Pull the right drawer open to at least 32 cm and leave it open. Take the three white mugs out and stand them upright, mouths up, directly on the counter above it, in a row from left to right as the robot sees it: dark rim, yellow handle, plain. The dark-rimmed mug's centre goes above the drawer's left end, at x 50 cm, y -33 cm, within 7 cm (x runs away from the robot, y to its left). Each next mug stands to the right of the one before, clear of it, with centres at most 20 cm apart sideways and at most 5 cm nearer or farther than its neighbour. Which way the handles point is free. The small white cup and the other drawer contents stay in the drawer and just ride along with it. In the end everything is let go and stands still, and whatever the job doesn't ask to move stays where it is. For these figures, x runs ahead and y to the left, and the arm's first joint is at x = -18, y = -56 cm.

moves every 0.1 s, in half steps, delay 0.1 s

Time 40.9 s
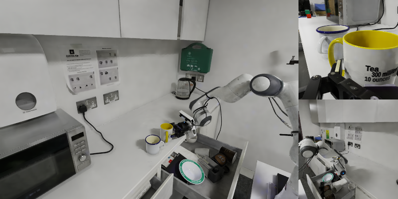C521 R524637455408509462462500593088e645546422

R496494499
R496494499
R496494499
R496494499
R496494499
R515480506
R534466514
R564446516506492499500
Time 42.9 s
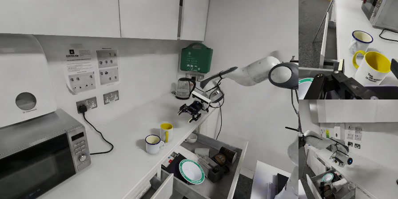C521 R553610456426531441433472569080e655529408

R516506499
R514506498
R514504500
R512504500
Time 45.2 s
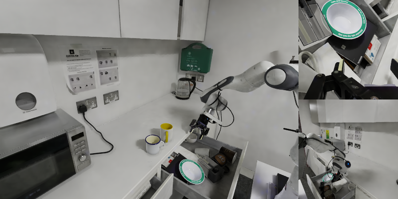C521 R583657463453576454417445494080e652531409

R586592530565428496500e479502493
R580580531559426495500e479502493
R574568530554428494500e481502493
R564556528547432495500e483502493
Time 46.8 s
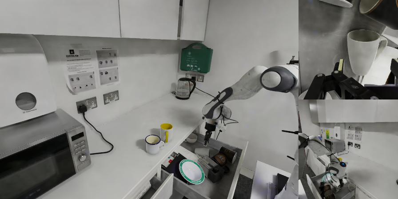C521 R607677472484596477450472418080e648531408

hold
hold
hold
hold
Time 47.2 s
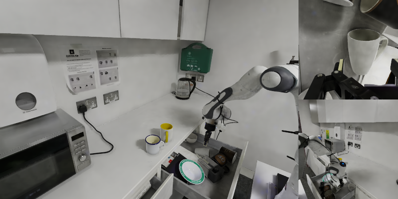C521 R607677472484596477450472418080e647532408

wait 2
R493526493
R488550486
R488550486
R484560485
R480558489
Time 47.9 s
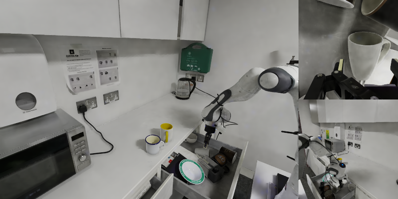C521 R607683470485596477450473418080e646534410

R479554491
R479544493
R481538495
R480532497
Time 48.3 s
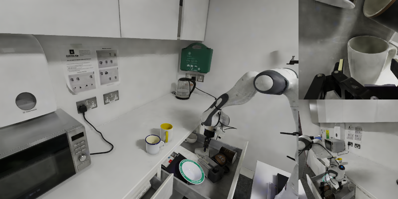C521 R606690468486596477450473417080e644537413

R480526499499502506500
R480524501499502506500
R480524501499504506500
R479524503499504504500
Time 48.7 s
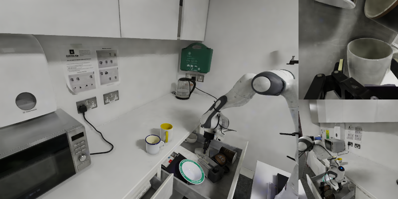C521 R606693467486596477450473417080e643539414

R479524503
R479520503
R479514505499502506500
R481508507499504506500
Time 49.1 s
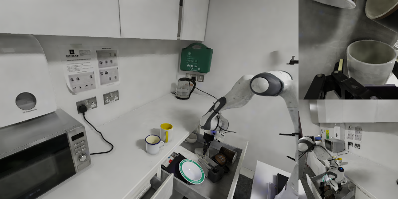C521 R606695467486596477450473417080e642540415

R481506507499504506500
R483504507499504506500
R483504507
R485504506
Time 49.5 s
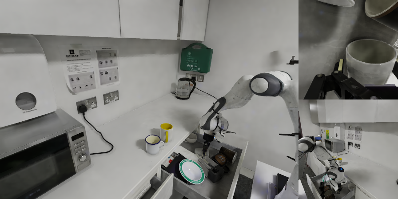C521 R604696467485596478450473418080e642540416

R491504505
R495504503
hold
hold
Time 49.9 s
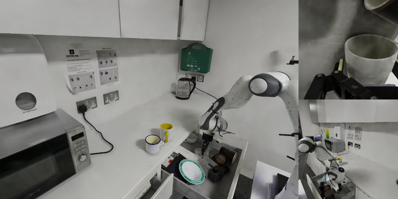C521 R603696468483596477450472418080e642541416

hold
hold
hold
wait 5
R502498498500500498460
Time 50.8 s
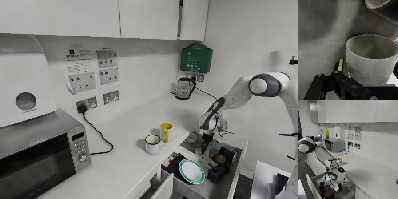C521 R603696468483596477450472418080e642541417

R502498498500500498460
R502498498500500498460
R502498498500500498460
R502498498500500498460
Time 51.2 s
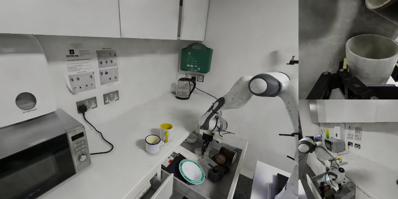C521 R603696468483596477450472418068e642541417

R502498498500500498460
hold
hold
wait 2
R502468498
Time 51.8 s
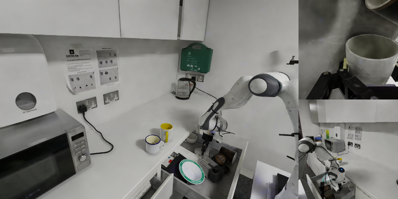C521 R603696468483596477450472418068e642541416

R502438498
R502394498
R503356494
R499334492492506501490
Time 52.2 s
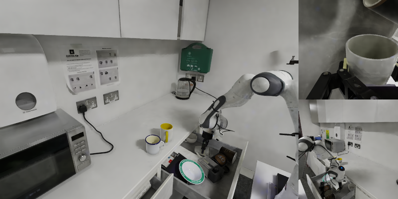C521 R602688469484596478450473418068e644537412

R496326487486514500490
R490352484476524498490
R484382485468530497490
R477412490464534496490
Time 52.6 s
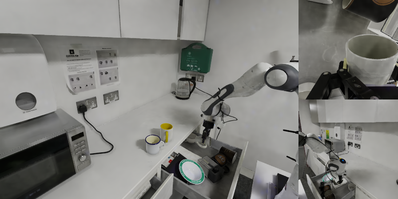C521 R601665467482594472443466425068e648528403

R472432500462536496490
R467442505460538498490
R460442508458540499490
R457442513457540501490
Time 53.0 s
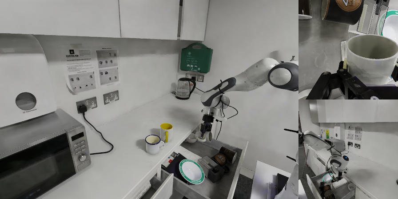C521 R598655465479589459429457444068e650527402

R457444515457540501490
R457444517457542501490
R457444517457542501490
R457442517457540501490
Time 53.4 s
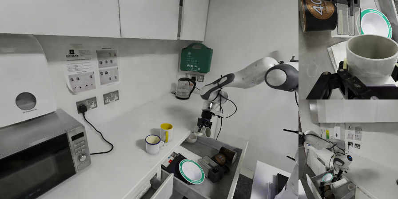C521 R593647464471580448420450468068e650529404

R457440517457540501490
R457438517457540501490
R459436516457540501490
R459436516457540501490
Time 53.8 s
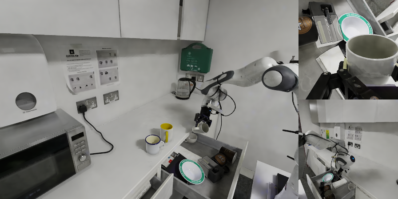C521 R587638464461570441415448494068e650530407

R459436516457540501490
R459436516457540501490
R461434516457540501490
R465440517461536504490
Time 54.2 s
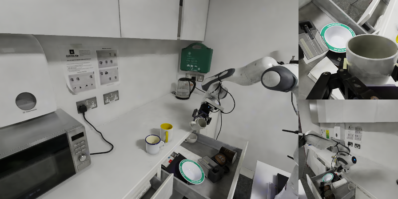C521 R582630464450560438416451520068e651531408

R469444517465532505490
R479460515475522504490
R486472514483512505490
R490480513489506504490
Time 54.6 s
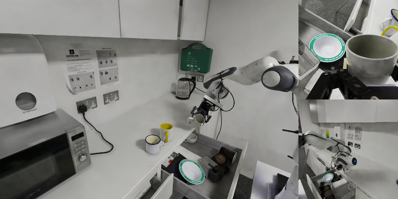C521 R579625465443553438419454536068e652531409

R492482513491504505490
R492484513493504507490
R492484513493504507490
R494488513493502505490
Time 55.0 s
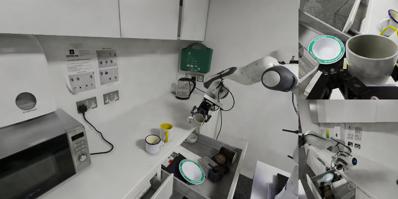C521 R578623465441551437419454538068e652531409

R496494512
R497498508
R495502503
R496502499
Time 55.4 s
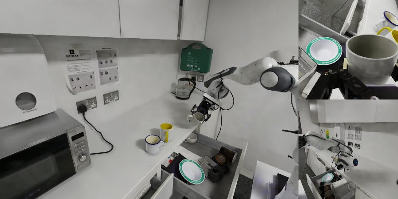C521 R578623467440549436420454539068e652532411

R498500498
hold
R502498498
R502498498
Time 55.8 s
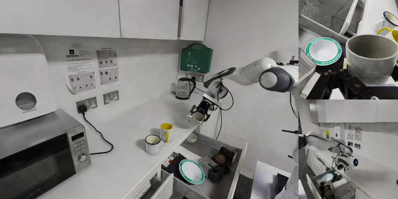C521 R578623467441549436420454539068e652533411

R503498496
R503498496
R503498496
R503498496
R491500503494508499490
R483500507488514500490
R467504517478524499490
R456510523472530500490
R449518528466534499490
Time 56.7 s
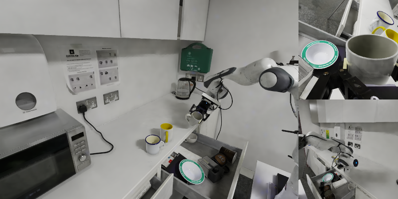C521 R574621468435544438424459550068e652534412

R446522534466536499490
R443524540464536498490
R442524544464538496490
R442522544464538496490
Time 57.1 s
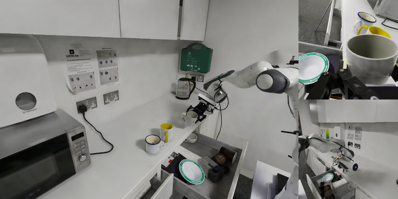C521 R566622472425532443435470569068e651536415

R442522545466538495490
R442522544466538495490
R445522542464538494490
R448534536468534495490
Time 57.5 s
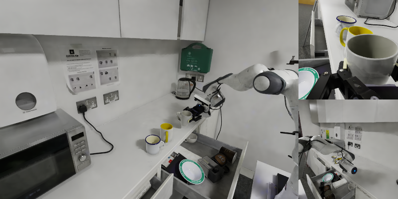C521 R558622478415524452448485584068e649539418

R455544527474528496490
R462550520480522497490
R473544514486516496490
R480542509492512497490
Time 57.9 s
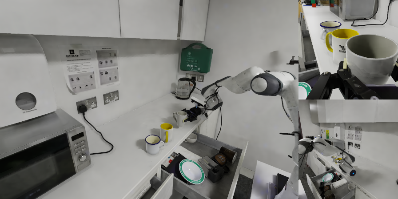C521 R552626481411518459458495591068e648542420

R487540508497508495490
R489538506499506496490
R489538506499504496490
R487540506499504496490
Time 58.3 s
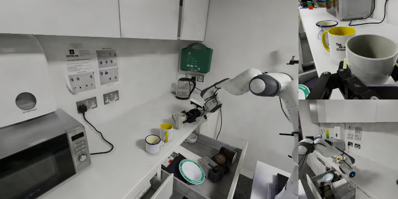C521 R551628481410518461459497591068e648543421

R485540506501504496490
R485538508501504496490
R487532508
R489528508
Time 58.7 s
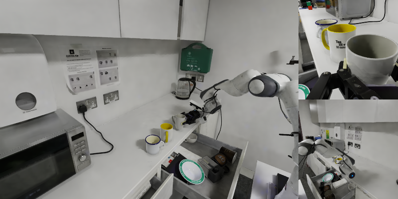C521 R551631481410517461460499592068e647544422

R490524511505504497490
R491522509505504497490
R491522509505502497490
R491518505
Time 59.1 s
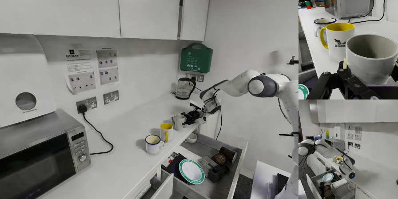C521 R550632482409518462461499592068e647545422

R493514503
R497510504
R502504502
R506500503
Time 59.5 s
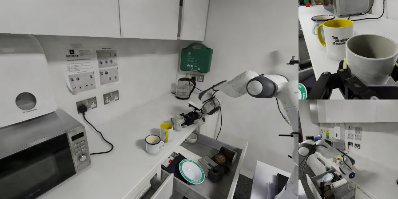C521 R549634482410519462461498592068e646546422

R506498501
R504498499
R501498496
R501496496
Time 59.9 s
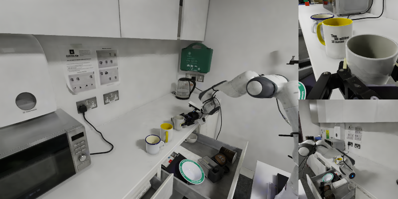C521 R549634482410520462461497592068e646546422

R501496496
R501496496
R503496496
R502496498
R502496498498500500520
R502496498498500500520
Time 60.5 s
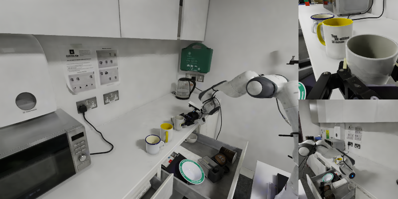C521 R549634482410520462461497592068e646546422

R503496496498500500520
R502498498500500500514
R502502498500500498505
R502504498
